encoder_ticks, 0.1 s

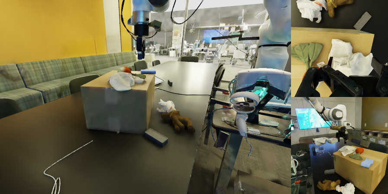R joints 13 18 9 -107 1 125 -2, 581 239 397, -2 5 -100, -39 92 6, 85. Camera 185 887 483, 46 -81 -37, -87 -50 0
2198,2248,2149,834,2055,3470,2024,85

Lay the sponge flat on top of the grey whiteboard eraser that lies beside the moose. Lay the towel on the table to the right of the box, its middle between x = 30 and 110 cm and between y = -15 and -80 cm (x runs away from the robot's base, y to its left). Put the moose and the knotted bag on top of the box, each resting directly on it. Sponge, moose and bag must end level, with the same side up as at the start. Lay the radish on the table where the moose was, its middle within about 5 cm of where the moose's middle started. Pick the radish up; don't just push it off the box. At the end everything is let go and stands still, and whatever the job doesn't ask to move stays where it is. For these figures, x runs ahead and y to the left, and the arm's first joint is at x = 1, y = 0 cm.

2215,2310,2149,899,2019,3503,2012,85
